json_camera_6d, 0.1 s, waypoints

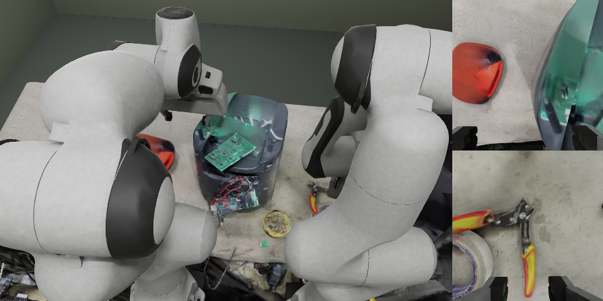R 327 85 1099, 7 66 75, 40 -71 58, 34. L -97 -79 936, 0 65 76, 99 12 -10, 78. Camera 971, 0 -64 -77
{"right": {"position": [0.327, 0.085, 1.099], "rotation": [-0.914, -0.257, 0.315, 0.400, -0.706, 0.585], "gripper": 0.034}, "left": {"position": [-0.097, -0.079, 0.936], "rotation": [0.156, -0.752, 0.641, 0.988, 0.119, -0.100], "gripper": 0.078}}

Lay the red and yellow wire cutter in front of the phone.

{"right": {"position": [0.329, 0.091, 1.111], "rotation": [-0.938, -0.211, 0.276, 0.340, -0.725, 0.599], "gripper": 0.035}, "left": {"position": [-0.097, -0.079, 0.936], "rotation": [0.156, -0.752, 0.641, 0.988, 0.119, -0.100], "gripper": 0.078}}
